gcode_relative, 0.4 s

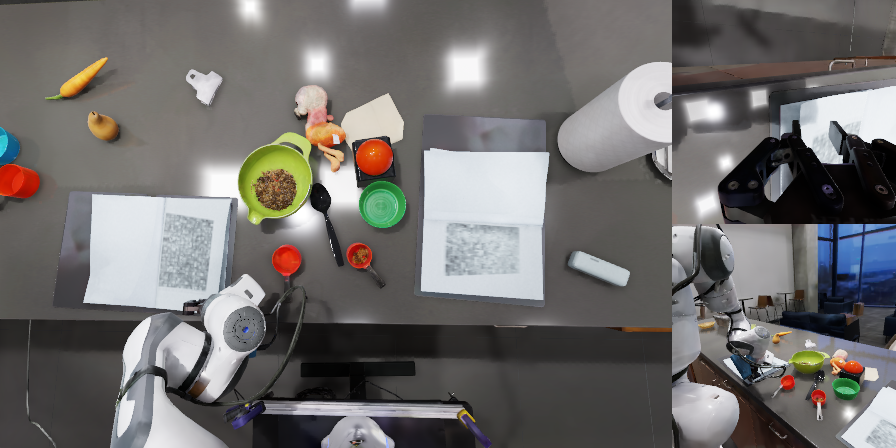R 370 354 44, 4 55 -83, 5 83 55, 39. Camera 448 -16 867, 13 6 -99, -4 -100 -6

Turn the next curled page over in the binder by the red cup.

G91 G1 X2.2 Y9.8 Z24.5 A0.0 B0.0 C0.0 S40.0
